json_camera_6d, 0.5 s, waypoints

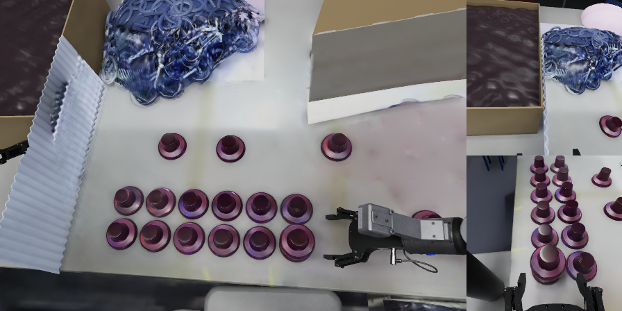R 194 159 703, -71 17 69, 16 -91 39, 69. L -460 -18 730, 19 -36 91, 98 -3 -22, 69. Camera 860, -10 -40 -91
{"right": {"position": [0.194, 0.159, 0.703], "rotation": [-0.690, -0.380, -0.616, 0.156, -0.909, 0.385], "gripper": 0.069}, "left": {"position": [-0.460, -0.018, 0.730], "rotation": [-0.103, -0.931, -0.351, 0.976, -0.027, -0.216], "gripper": 0.069}}

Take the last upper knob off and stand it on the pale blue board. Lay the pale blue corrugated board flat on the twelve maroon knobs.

{"right": {"position": [0.150, 0.172, 0.752], "rotation": [-0.684, -0.384, -0.621, 0.159, -0.908, 0.387], "gripper": 0.069}, "left": {"position": [-0.446, -0.039, 0.791], "rotation": [-0.102, -0.933, -0.344, 0.976, -0.026, -0.218], "gripper": 0.067}}
